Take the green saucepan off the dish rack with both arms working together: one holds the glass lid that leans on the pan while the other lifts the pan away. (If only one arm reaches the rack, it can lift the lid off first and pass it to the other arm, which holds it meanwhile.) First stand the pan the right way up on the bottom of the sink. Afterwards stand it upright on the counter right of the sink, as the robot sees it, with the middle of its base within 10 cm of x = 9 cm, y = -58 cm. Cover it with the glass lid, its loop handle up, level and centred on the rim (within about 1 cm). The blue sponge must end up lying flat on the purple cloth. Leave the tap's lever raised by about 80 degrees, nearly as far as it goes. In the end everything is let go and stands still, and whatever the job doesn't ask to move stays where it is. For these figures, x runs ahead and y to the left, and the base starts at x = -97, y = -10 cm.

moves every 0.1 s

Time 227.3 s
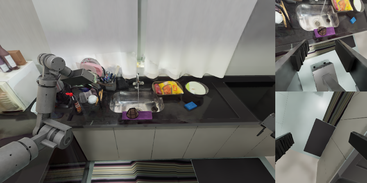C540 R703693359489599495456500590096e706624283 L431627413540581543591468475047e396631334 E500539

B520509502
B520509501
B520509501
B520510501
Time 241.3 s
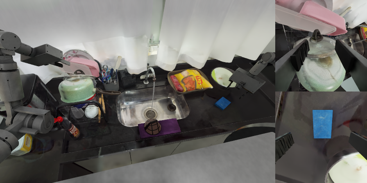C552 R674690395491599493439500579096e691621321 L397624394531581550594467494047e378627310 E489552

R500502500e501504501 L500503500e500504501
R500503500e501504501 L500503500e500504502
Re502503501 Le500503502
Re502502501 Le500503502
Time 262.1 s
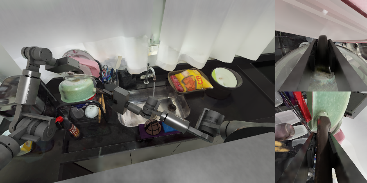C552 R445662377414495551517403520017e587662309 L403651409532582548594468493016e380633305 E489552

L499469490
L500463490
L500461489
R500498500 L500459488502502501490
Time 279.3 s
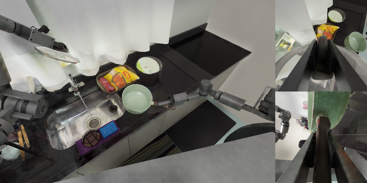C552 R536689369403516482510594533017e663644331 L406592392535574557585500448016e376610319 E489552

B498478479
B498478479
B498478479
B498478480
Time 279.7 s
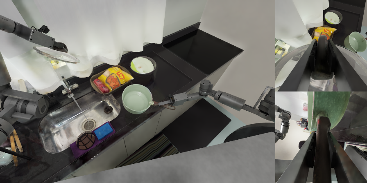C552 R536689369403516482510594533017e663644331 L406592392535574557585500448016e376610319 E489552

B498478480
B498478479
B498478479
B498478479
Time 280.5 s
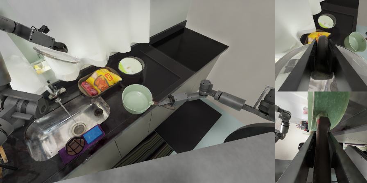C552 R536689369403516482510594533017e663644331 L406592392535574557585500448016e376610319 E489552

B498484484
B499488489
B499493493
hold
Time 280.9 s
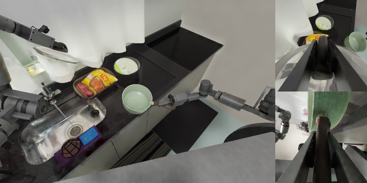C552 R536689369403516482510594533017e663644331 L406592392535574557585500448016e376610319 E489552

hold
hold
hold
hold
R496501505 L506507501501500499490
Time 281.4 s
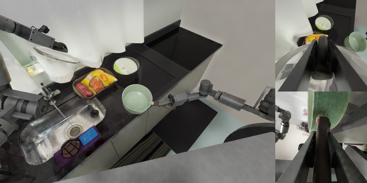C552 R536689369403516482510594533017e663644331 L406592392535574557585500448016e376610319 E489552

R491501510499500499490 L512513501503501498490
R481502520497500497490 L525527503506501496490
R474504528495500496490 L535539505509501494490
R471503532495501495490 L540546504509502494490
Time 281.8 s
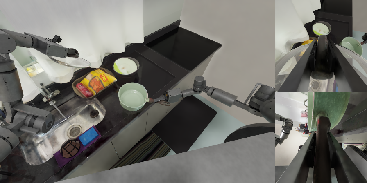C552 R528691379404520481515595527017e652645338 L418604394541564565585500447016e381627309 E489552

R469503533496501495490 L542548504509502493490
R469503533496500496490 L543549504509502493490
R469503532495500496490 L542549503509502493490
R477509524496501497490 L542549503509502493490
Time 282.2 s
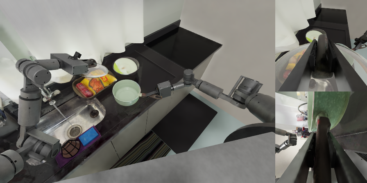C552 R516694392405525481521596520017e635643348 L436623397549548573583500445016e387646290 E489552

R484515515498500498490 L542549503509502493490
R492518506 L542549503509502493490
R497517501 L543549503509502493490
R500514500e485508493 L543549504509502494490
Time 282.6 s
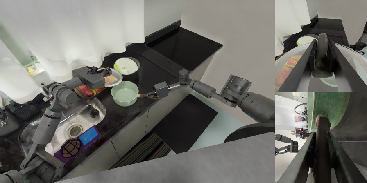C552 R513701395406527480523595520017e624644350 L454642400555530578582500442016e393657273 E489552

R499509499e488507493 L542549504509502494490
R498504500 L537547503508501494490
L533545504507501495490
L526543504504501497490e499499503
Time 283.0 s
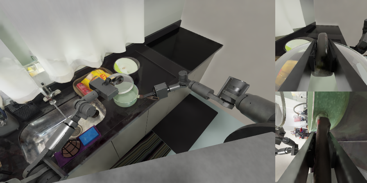C552 R513703395406526480523595519017e621645348 L469662403558516580581500441016e397659266 E489552

L519541505502501498490
L514537506
L510535506
L507524504
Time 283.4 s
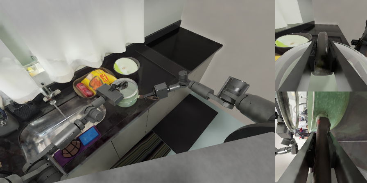C552 R513703395406526480523595519017e621645348 L475677405559514579580500440016e396657271 E489552

L504515502
L502507501
hold
hold
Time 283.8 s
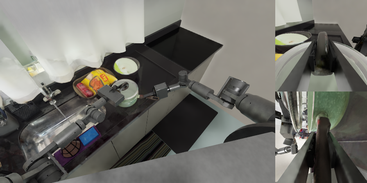C552 R513703395406526480523595519017e621645348 L476680405559514579580500440016e396657272 E489552

hold
R500500500500500500540
R500500500500500500540
R500500500500500500540
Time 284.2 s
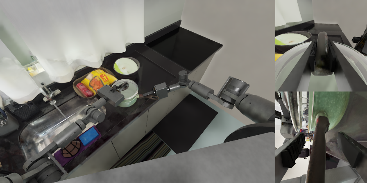C552 R513703395406526480523595519062e621645348 L476680405559514579580500440016e396657272 E489552

R500500500500500500520
R500500500500500500508
hold
hold
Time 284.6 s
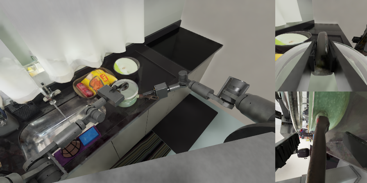C552 R513703395406526480523595520075e621645348 L476680405559514579580500440016e396657272 E489552

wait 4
R505498504501501500500
R510496508
R520493515503501500500
R526490521505502500500
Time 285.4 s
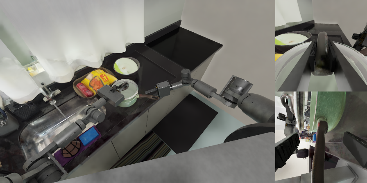C552 R517701398405527482523595522075e624644349 L476680405559514579580500440016e396657272 E489552

R530489524505502501500
R531488525505502501500
R529488524504502500500
R528489522504502500500
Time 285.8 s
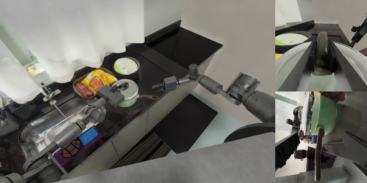C552 R531695410405527487523593528075e630641352 L476680405559514579580500440016e396657272 E489552

R519492517504502501500
R512496511
R506498505
hold
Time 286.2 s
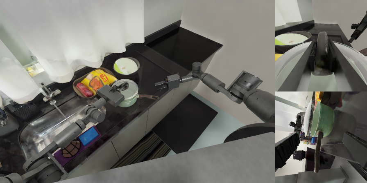C552 R535693414404526489522593530075e632639353 L476680405559514579580500440016e396657272 E489552

hold
hold
L499503501
L498507502
L496510502
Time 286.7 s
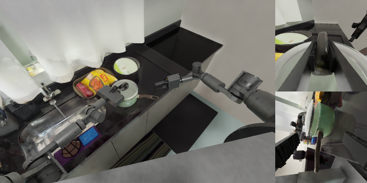C552 R535693414404526489522593530075e632639353 L475681406559514579580500440016e395656273 E489552

L496512502501500500490
L498511501
L499510500
L500509500
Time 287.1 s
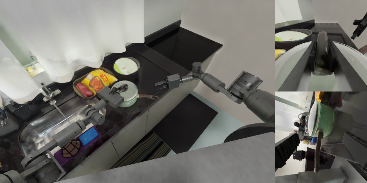C552 R535693414404526489522593530075e632639353 L474686406559513580580501440016e393655275 E489552

L500509500
L500508500
L500507500
L500504500
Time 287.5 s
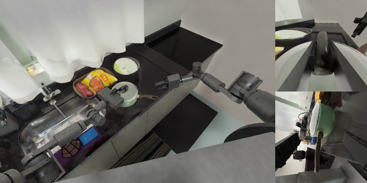C552 R535693414404526489522593530075e632639353 L474688406559513580580500440016e393655277 E489552

hold
hold
hold
L500501500500500501540
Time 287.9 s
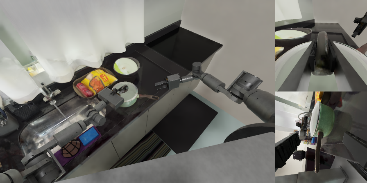C552 R535693414404526489522593530075e632639353 L474689406559513580580500440016e393655277 E489552

L500501500500500501540
L500500500500500500528
L500500500500500500505
hold
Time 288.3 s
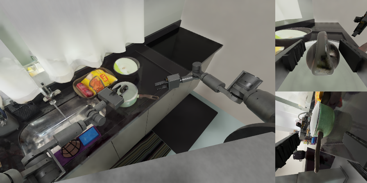C552 R535693414404526489522593530075e632639353 L474689406559514580580501440060e393655276 E489552

hold
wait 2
L500497499
L499495497
L495490494
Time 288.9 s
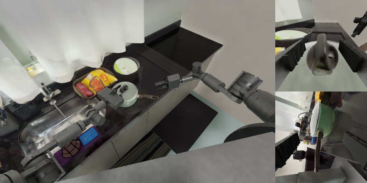C552 R535693414404526489522593530075e632639353 L474687405559514579580501440060e393656274 E489552

L493486491
L487483485
L483481479
L478480473
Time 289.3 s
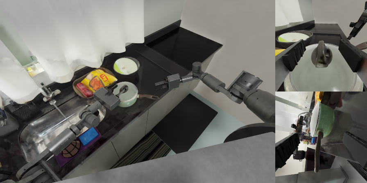C552 R535693414404526489522593530075e632639353 L468679398559514579580501440060e389662264 E489552

L476478469
L476480470
L477481471
L484486480
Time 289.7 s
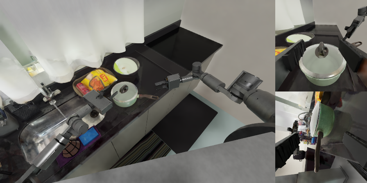C552 R535693414404526489522593530075e632639353 L459670385559514579580501440060e384666250 E489552

L490492488
L495497494
L499500499
L500500500
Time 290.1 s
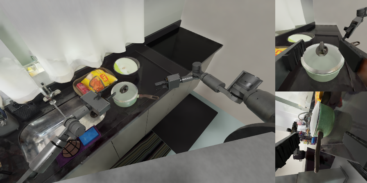C552 R535693414404526489522593530075e632639353 L457669383559514579580501440060e383667247 E489552

hold
hold
hold
hold
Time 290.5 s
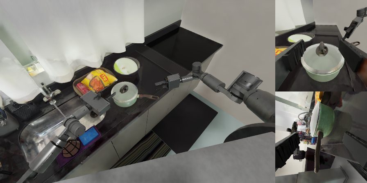C552 R535693414404526489522593530075e632639353 L457669383559514580580501440060e383667247 E489552

hold
hold
hold
hold
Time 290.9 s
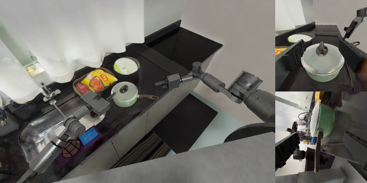C552 R535693414404526489522593530075e632639353 L457669383559514580580501440060e383667247 E489552

hold
hold
hold
hold
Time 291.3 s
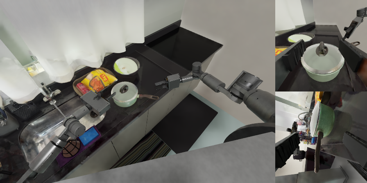C552 R535693414404526489522593530075e632639353 L457669383559514580580501440060e383667247 E489552

done
